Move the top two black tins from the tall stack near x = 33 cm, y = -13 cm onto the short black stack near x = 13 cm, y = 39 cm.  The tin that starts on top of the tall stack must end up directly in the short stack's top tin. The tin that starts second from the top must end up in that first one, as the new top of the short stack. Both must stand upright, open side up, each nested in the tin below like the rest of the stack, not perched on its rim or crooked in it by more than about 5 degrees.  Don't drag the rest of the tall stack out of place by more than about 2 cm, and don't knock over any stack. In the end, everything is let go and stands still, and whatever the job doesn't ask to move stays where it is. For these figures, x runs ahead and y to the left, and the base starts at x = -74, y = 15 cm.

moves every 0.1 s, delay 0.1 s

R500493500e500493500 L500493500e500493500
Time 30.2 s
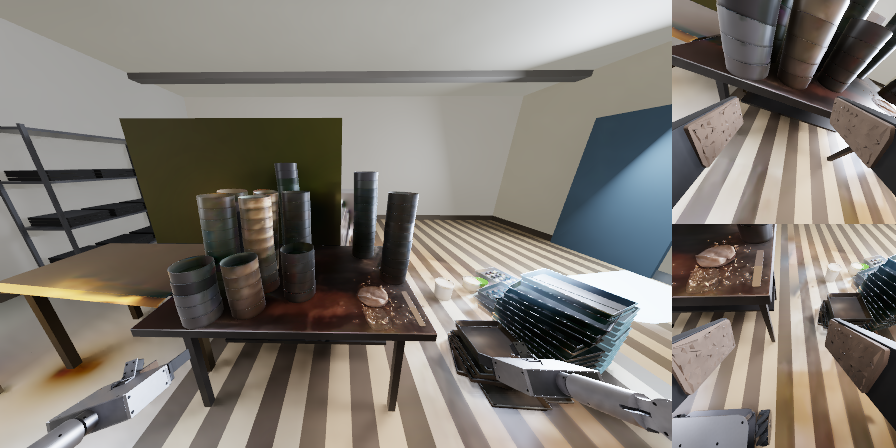C517 R613627347500564577600503497078e611618206 L392626345501537593594469512078e411602185 E500517

R503487500e501486500 L500486500e499486500
R503484500e501482500 L500482500e499482500
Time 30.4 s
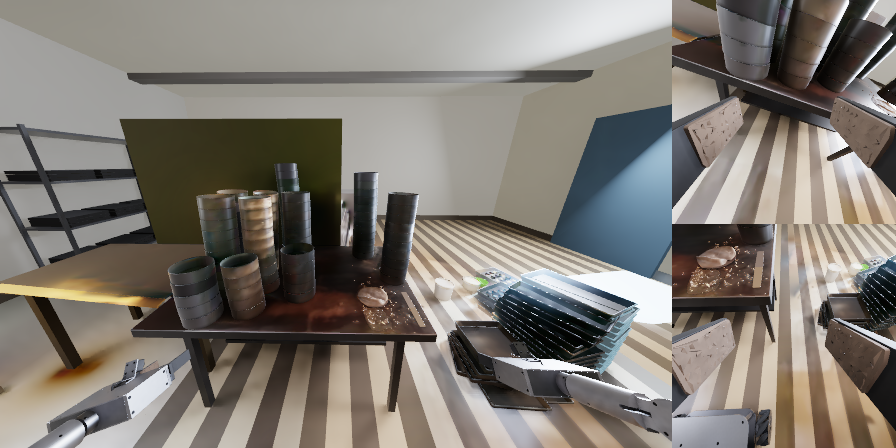C517 R613627347500564577600503497078e611618206 L393625345501538593594469512078e411601185 E500517

R502483500e500482500 L500482500e499482500
R501483500e500482500 L499483500e499482500
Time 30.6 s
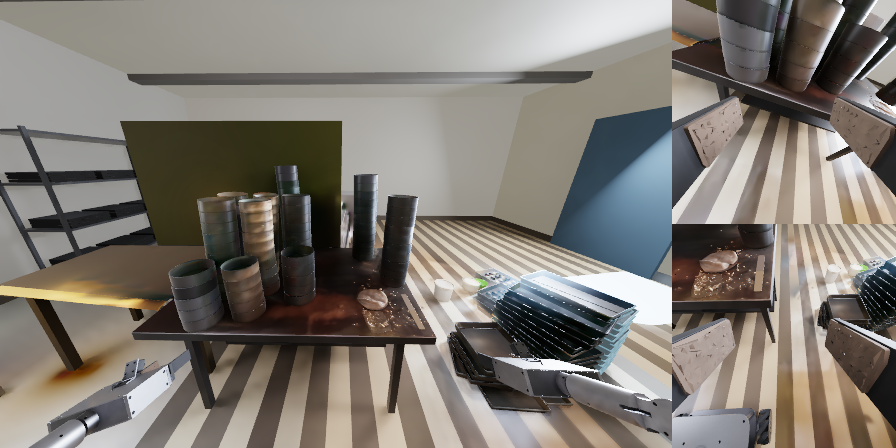C517 R612626350499564577600503499078e612617209 L391625345499538593594469513078e411601186 E500517

R501483500e500482500 L499483500e499482500
R502483500e501483500 L500482500e499482500
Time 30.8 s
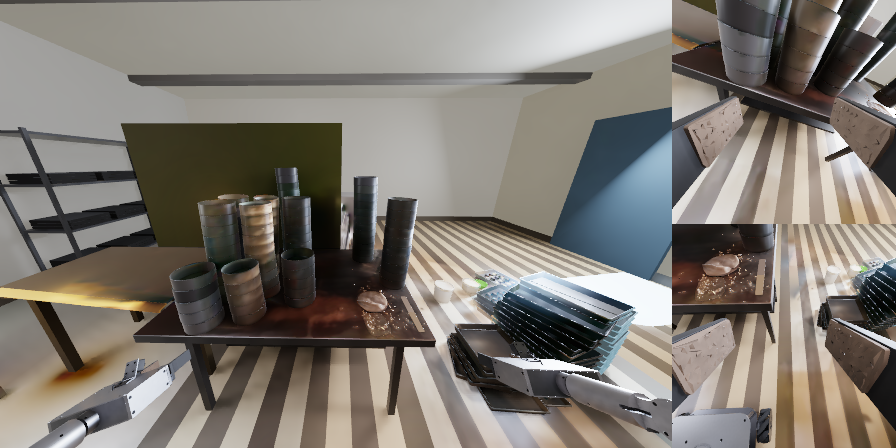C517 R611626342500564577600503497078e609617201 L390624340501538593594469512078e408601180 E500517

R502483500e501483501 L500482500e499482500
R502483500e500483500 L500483500e500482500
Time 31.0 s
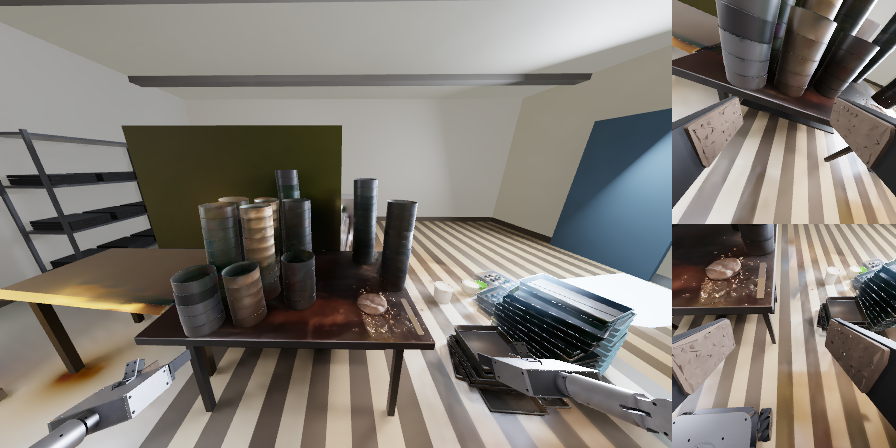C518 R611627349498564577600503500078e613618208 L391626342499538593594469514078e413602183 E500517

R502483500e500482500 L500483499e500482499
R502483500e501482500 L500482499e499482499
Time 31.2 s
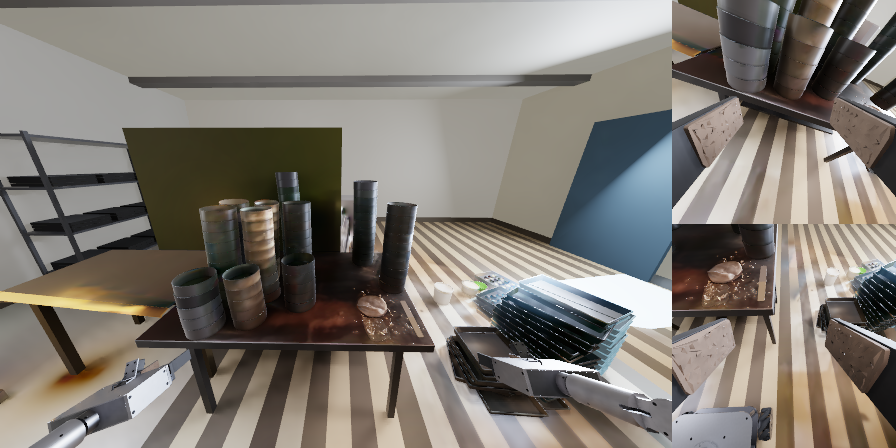C517 R610626346500564577600503497078e608617205 L390625344501538593594469512078e407601185 E500517

R502483500e501482500 L500483500e499482500
R502483500e500482500 L500483500e499483500
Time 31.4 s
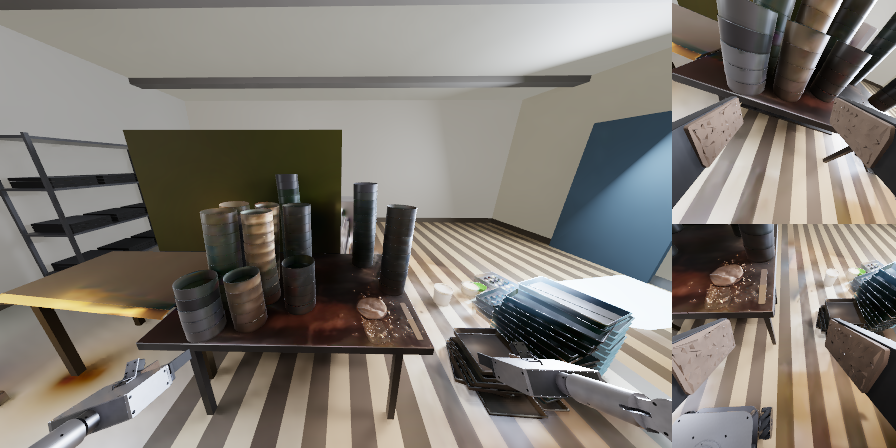C518 R609630343500564577600503497078e607621203 L389628342501538593594469511078e406605182 E500517

R502483500e500482500 L500482500e499482500
R501483500e500482500 L499482500e499482500
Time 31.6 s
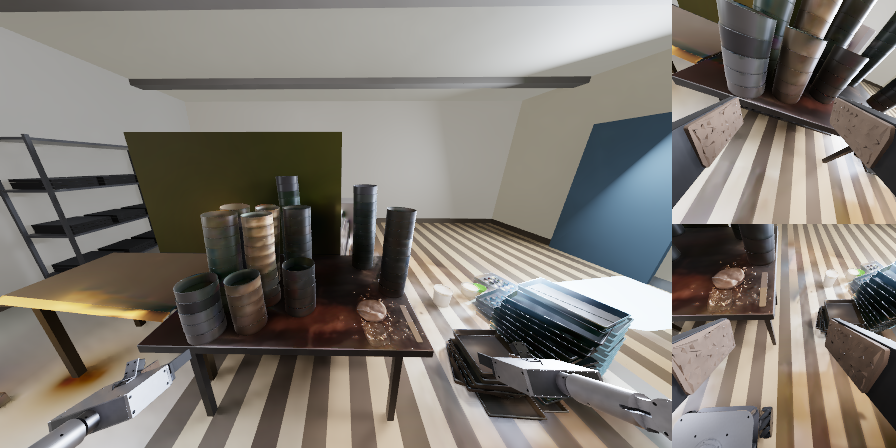C518 R615626346500564577600503498078e614617206 L395624343500537593594469512078e413601184 E500517

R501483500e500482500 L499482500e499482500
R502483500e501483501 L500482500e499482500
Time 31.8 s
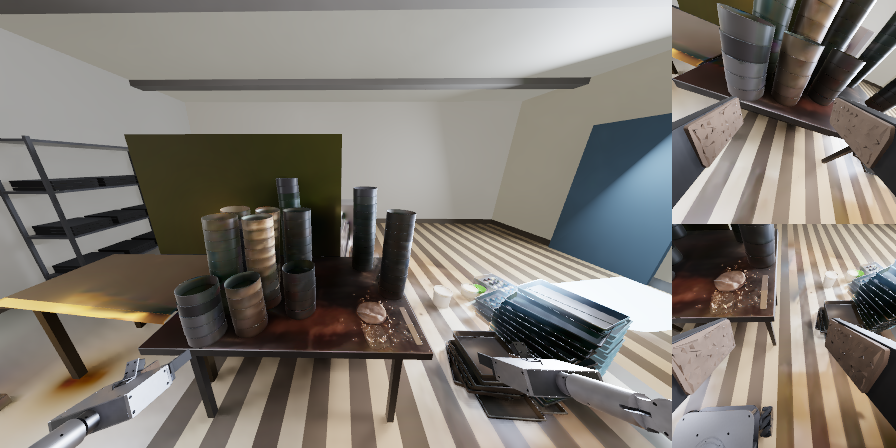C517 R610627344500564577600503498078e610619204 L390626341500537593594469512078e409602182 E500517

R502489500e501489501 L500489500e500488500
R502496500e500495500 L500496500e500495500
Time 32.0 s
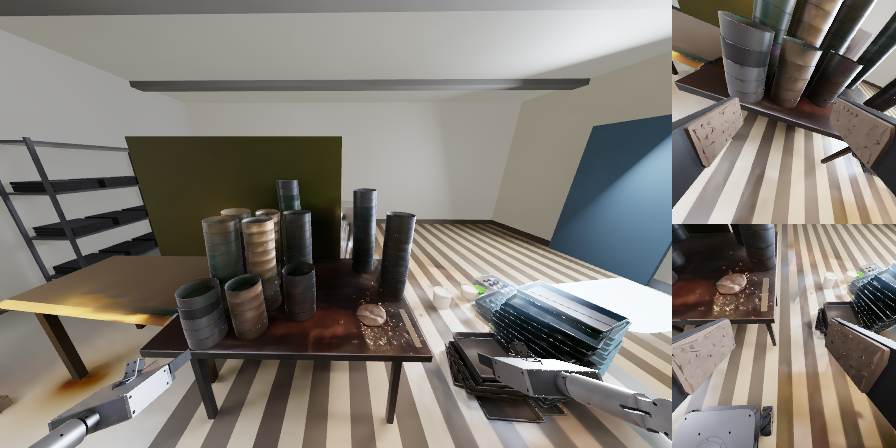C518 R611624345500564577600503498078e611616205 L391622343500537593594469512078e410599183 E500517

Re500498500 Le499498500
Re500498500 Le499498500
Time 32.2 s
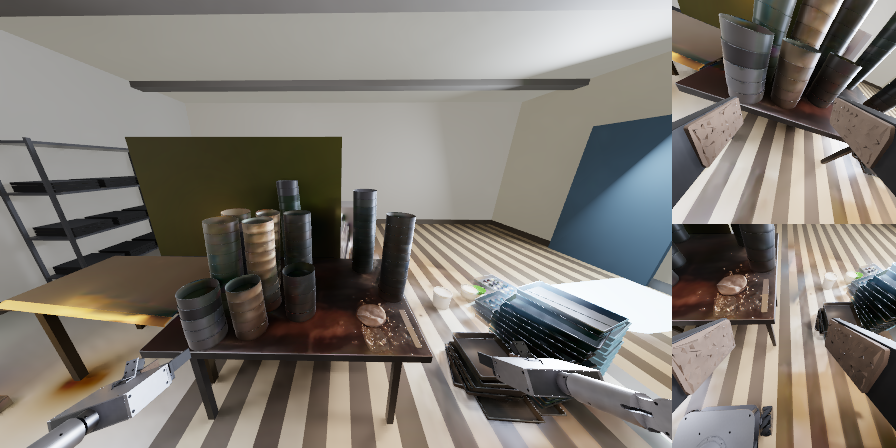C518 R612624345500564577600503498078e611616205 L391623343500537593594469512078e410600183 E500517

Re500498500 Le499498500
Re500498500 Le500498500
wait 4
B505500505
B509500510
B513501516
B516501518
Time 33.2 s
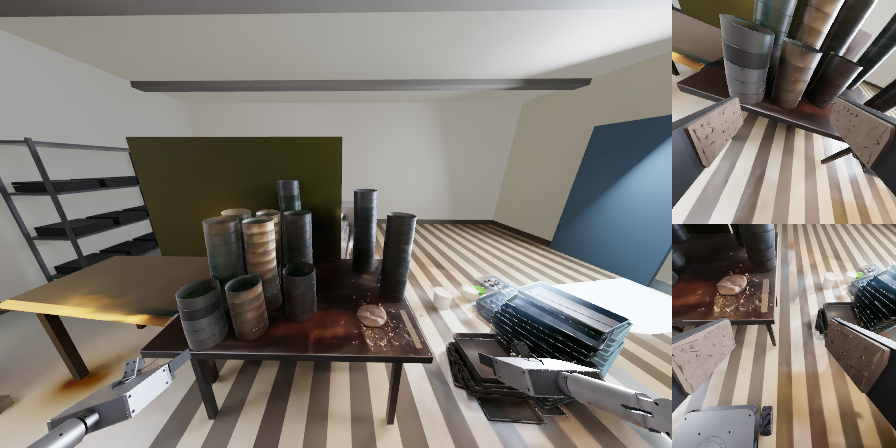C518 R611624346500564577600503498078e611616206 L391623343500537593594469512078e410600183 E500517

B517501520
B517501520
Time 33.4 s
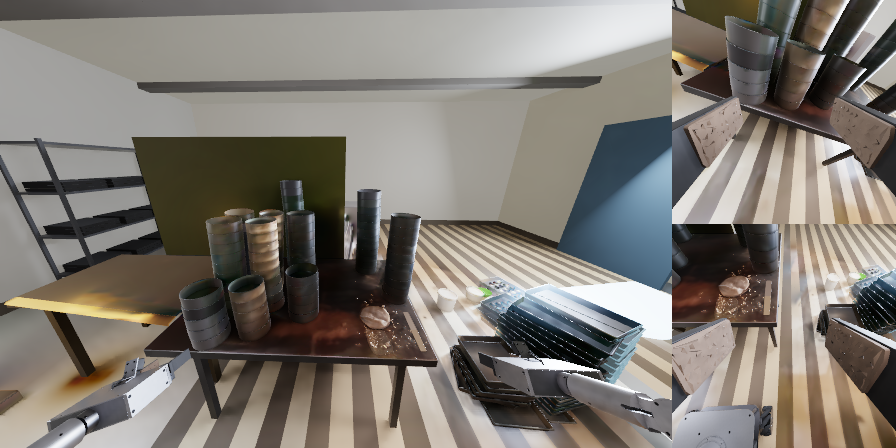C518 R609627346500564577600503498078e609619206 L389626343500537593594469512078e408603183 E500517

B517502520
B516502521
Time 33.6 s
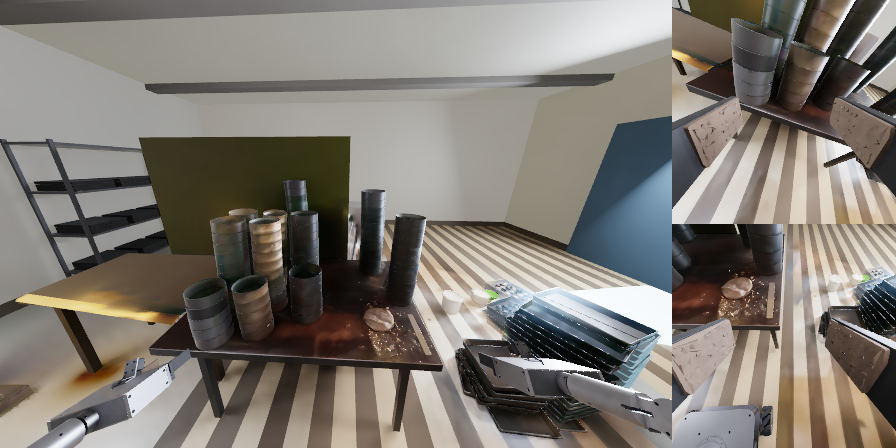C517 R610626346500564577600503498078e609618205 L389624341500537593594469513078e409602182 E500517

B516502521
B516501521
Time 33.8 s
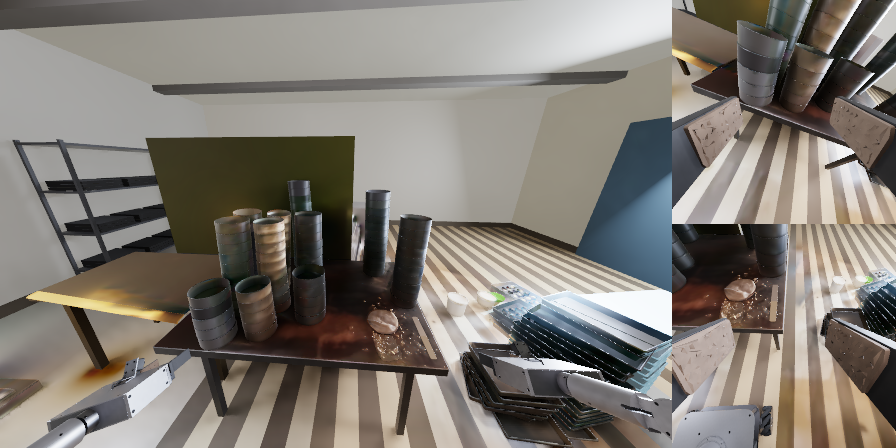C518 R611630346500564577600503498078e610622205 L390628342500537593594469513078e410606183 E500517

B516501521
B517501520
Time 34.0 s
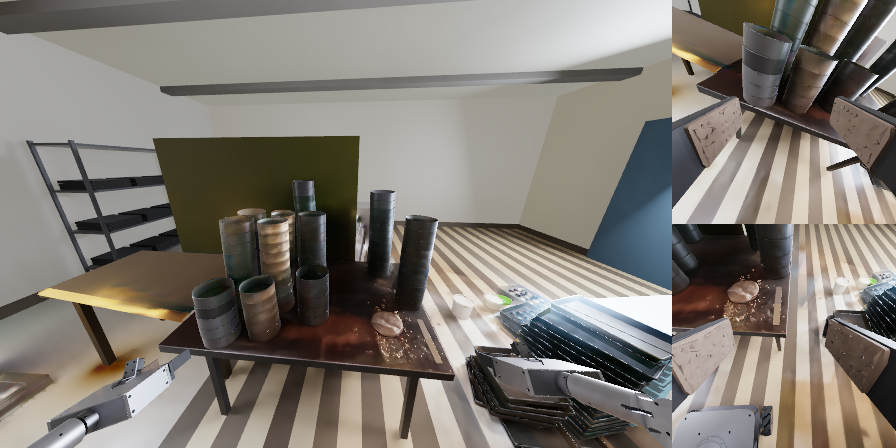C518 R613627350500564577600503497078e612619209 L393626347500537593594469512078e411603188 E500517

B517502521
B517502521
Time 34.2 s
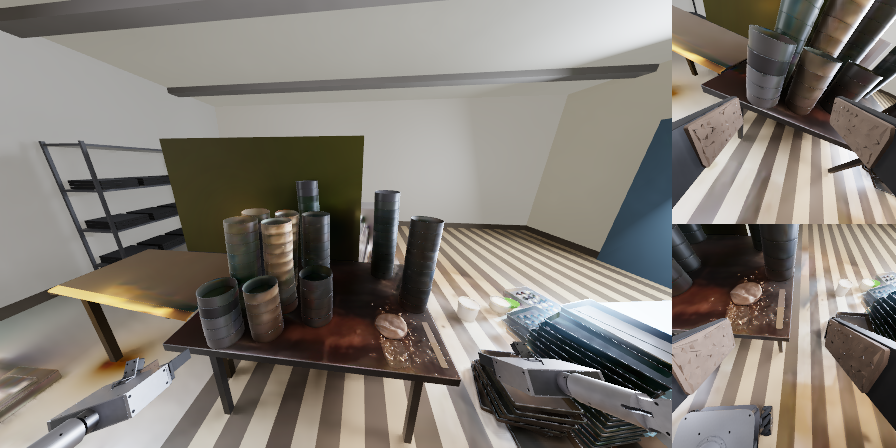C517 R611626347500564577600503498078e611617207 L391624343500537593594469513078e411601183 E500517

B517502521
B516501521
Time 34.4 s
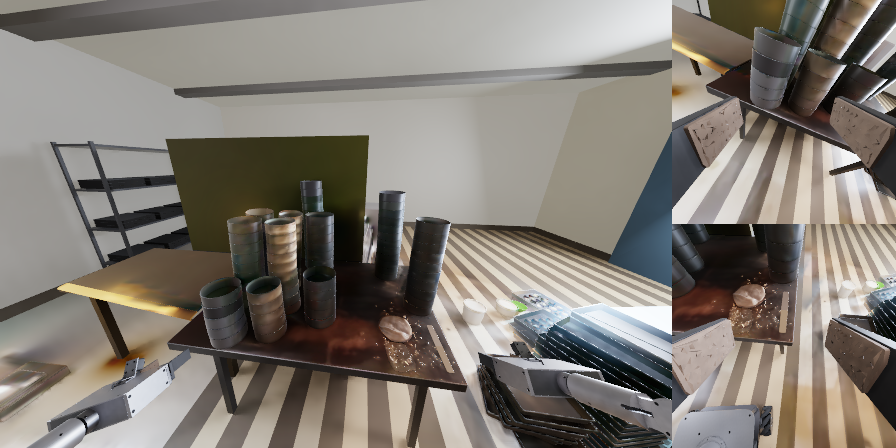C518 R611624349499564577600503499078e612615208 L391622343499537593594469513078e411599184 E500517

B516501520
B516501520
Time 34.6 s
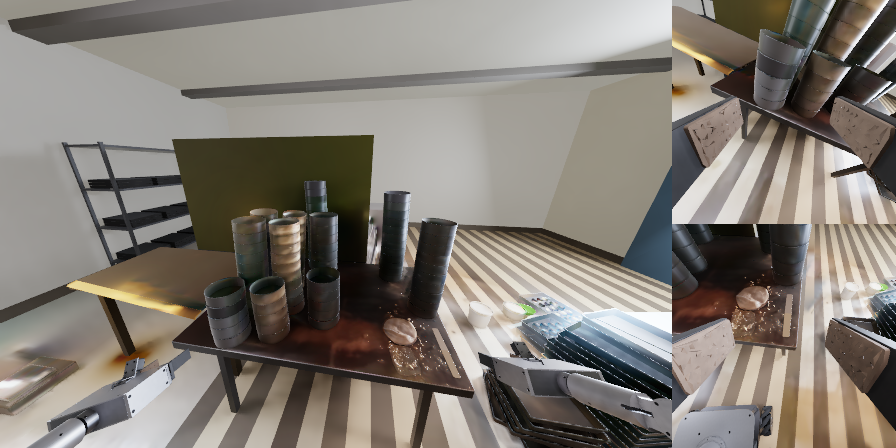C518 R609627347500564577600503498078e609618206 L389625343500537593594469512078e408602184 E500517

B517502520
B517502521
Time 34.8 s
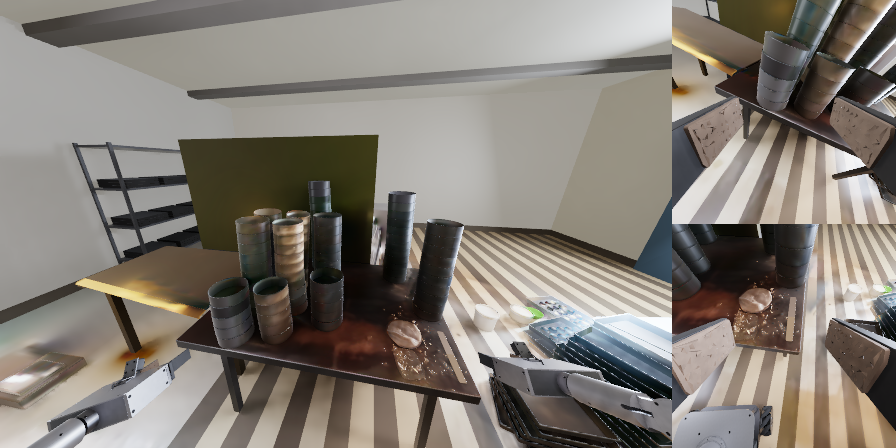C517 R612623347499564577600503499078e612614207 L391621342499537593594469513078e411598183 E500517

B517502521
B517501521
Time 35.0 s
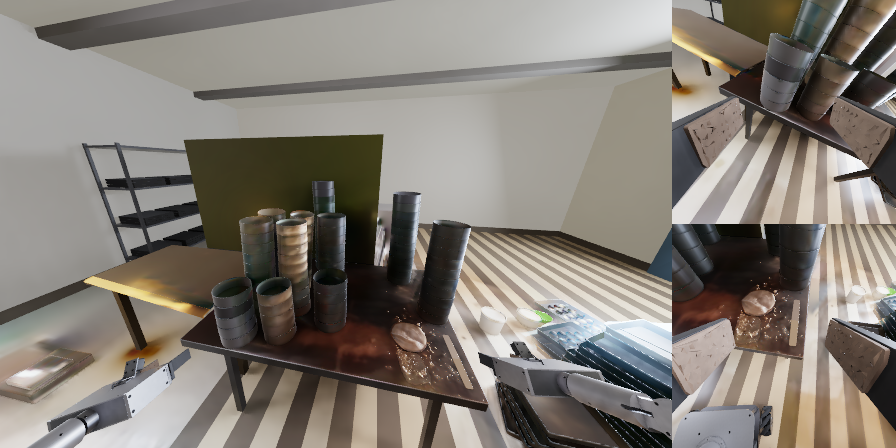C517 R609622344500564577600503498078e608614204 L388621342500537593594469512078e407598182 E500517

B516501521
B516501520
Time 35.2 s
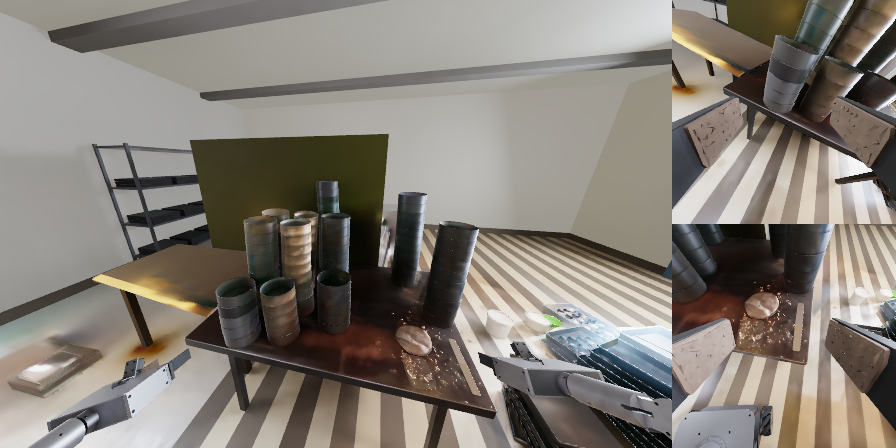C517 R608625346500564577600503498078e607616205 L388623343500537593594469512078e407600183 E500517

B516501520
B517501521
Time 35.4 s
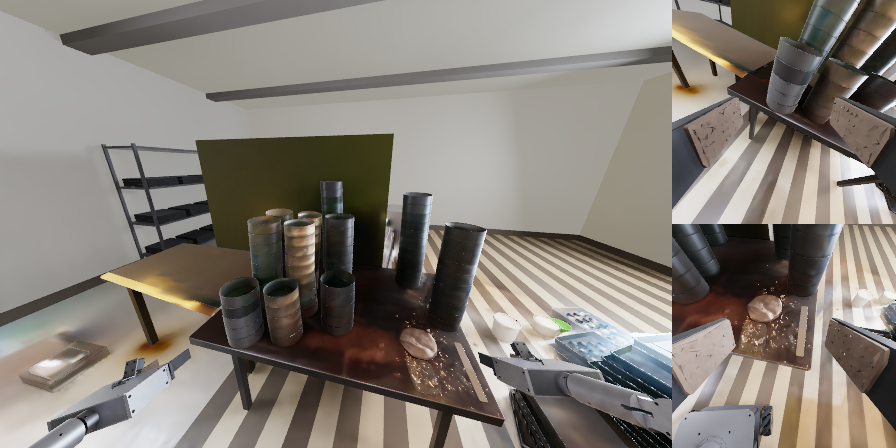C517 R612626343500564577600503498078e611617202 L392624340500537593594469512078e410601181 E500517

B517501521
B517502521
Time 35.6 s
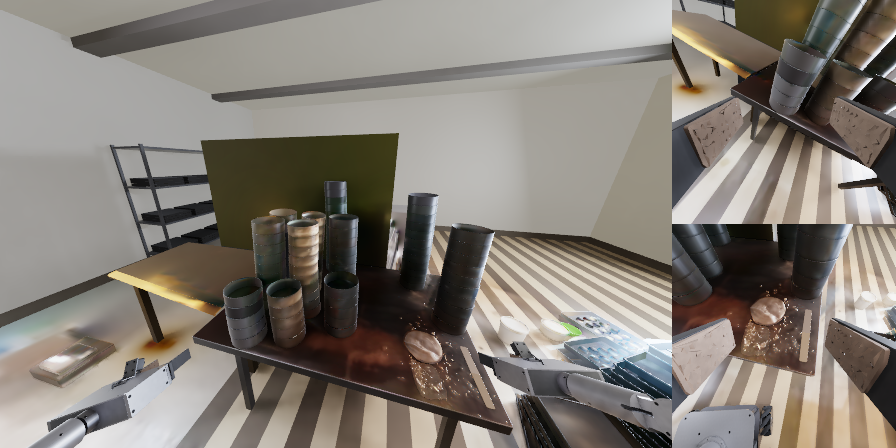C517 R611628347500564577600503497078e609620207 L391627345501537593594469512078e408604186 E500517

B517502521
B516502521
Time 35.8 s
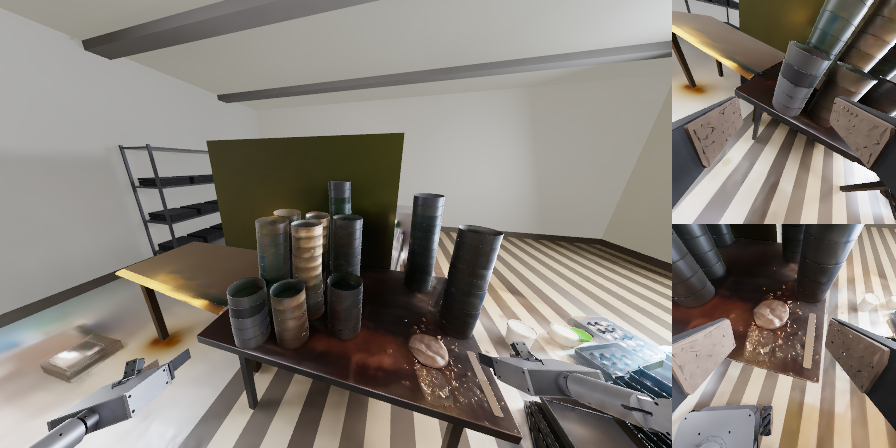C518 R611632349499564577600503499078e611623208 L390630344499537593594469513078e410607185 E500517

B516501520
B516501520
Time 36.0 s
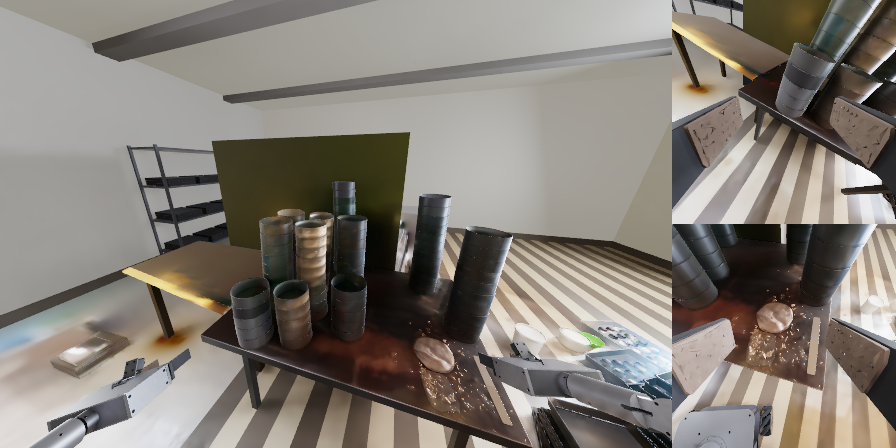C517 R611627349499564577600503499078e612618209 L390625343499537593594469513078e411602184 E500517

B517501520
B517501521
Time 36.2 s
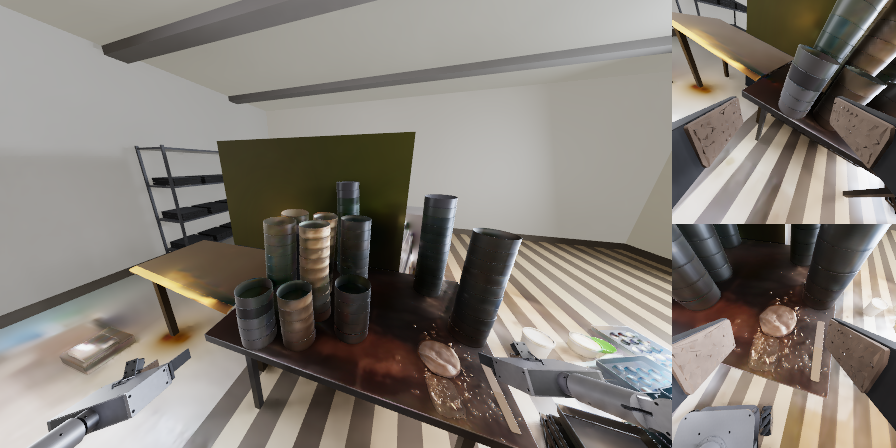C518 R611628349501564577600503497078e609620208 L391627348501537593595469511078e408604189 E500517

B517501521
B517501521
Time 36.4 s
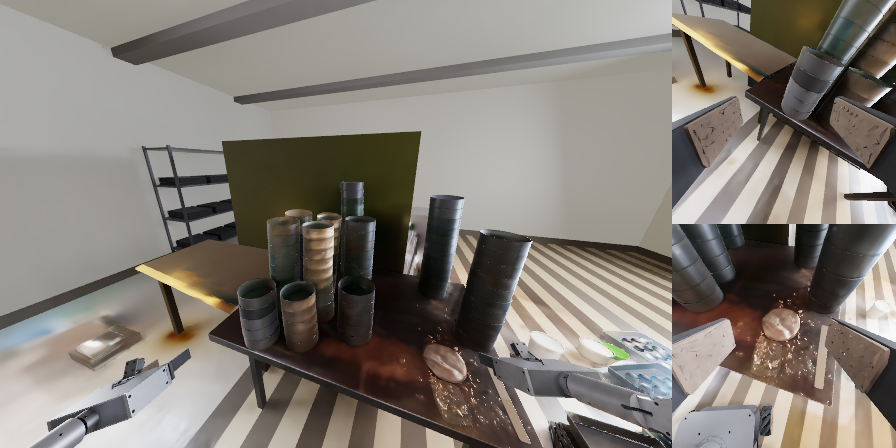C518 R608628345501564577600503496078e605619204 L388626345502537593595469511078e404603186 E500517

B516501521
B516501521
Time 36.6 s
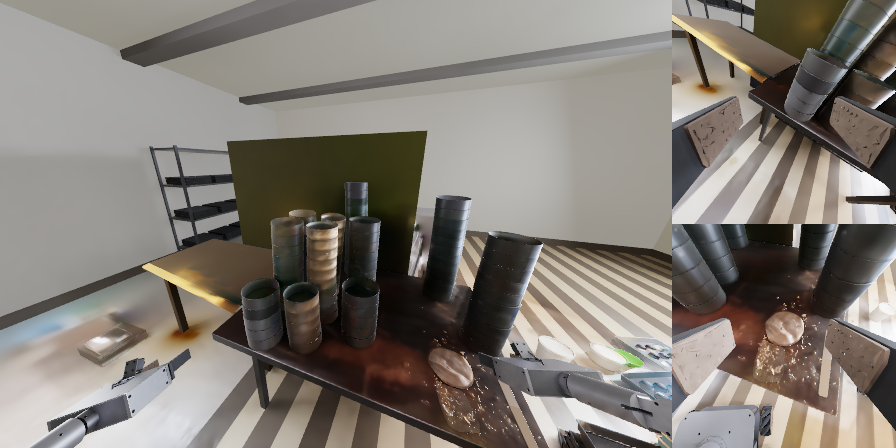C518 R608631343500564577600503498078e608623203 L388630340500537593594469512078e407607180 E500517

B516501521
B517501520
